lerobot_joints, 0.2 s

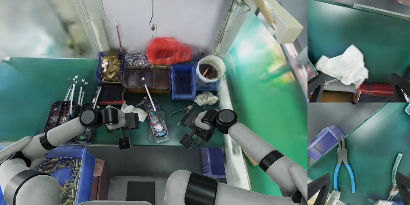R joints -19 103 -20 -139 -14 -22 -67, 332 -275 338, 1 -1 -100, 61 79 -1, 89. L joints -34 48 -46 -138 -44 -17 -99, 355 41 341, 17 4 -98, -17 99 1, 89. Camera 79 -97 1108, 46 1 -89, 1 -100 0
{"right_j1.pos": -19.2, "right_j2.pos": 103.3, "right_j3.pos": -19.8, "right_j4.pos": -138.9, "right_j5.pos": -14.0, "right_j6.pos": -21.7, "right_j7.pos": -67.1, "right_grip.pos": 99, "left_j1.pos": -34.5, "left_j2.pos": 48.3, "left_j3.pos": -46.2, "left_j4.pos": -137.7, "left_j5.pos": -44.2, "left_j6.pos": -17.3, "left_j7.pos": -98.9, "left_grip.pos": 99}

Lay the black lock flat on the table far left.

{"right_j1.pos": -20.5, "right_j2.pos": 107.4, "right_j3.pos": -23.7, "right_j4.pos": -135.2, "right_j5.pos": -7.1, "right_j6.pos": -10.4, "right_j7.pos": -64.3, "right_grip.pos": 99, "left_j1.pos": -43.5, "left_j2.pos": 33.8, "left_j3.pos": -58.4, "left_j4.pos": -128.4, "left_j5.pos": -52.5, "left_j6.pos": -5.5, "left_j7.pos": -99.1, "left_grip.pos": 99}
